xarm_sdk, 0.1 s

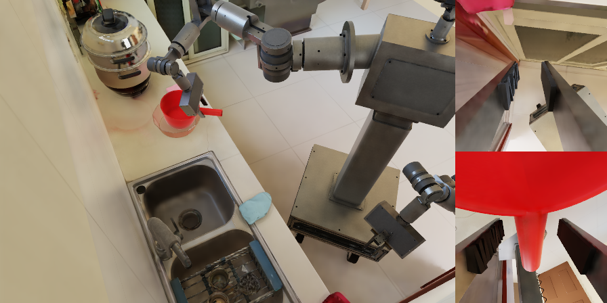R 180 -771 112, -28 25 -93, -95 -22 22, 58. L 552 28 100, 34 -25 -91, -57 -82 1, 24. Base. Camera 1121 -265 1228, -55 -23 -80, -38 92 0
right.set_servo_cartesian([180.2, -771.0, 112.2, 166.4, 17.3, -81.0])
right.set_gripper_position(510)
left.set_servo_cartesian([552.2, 27.7, 100.3, 179.7, -25.0, -34.9])
left.set_gripper_position(212)
base.move(0.0, 0.0, 0.0)

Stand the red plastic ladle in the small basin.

right.set_servo_cartesian([179.6, -770.4, 109.8, 166.4, 17.3, -81.0])
right.set_gripper_position(515)
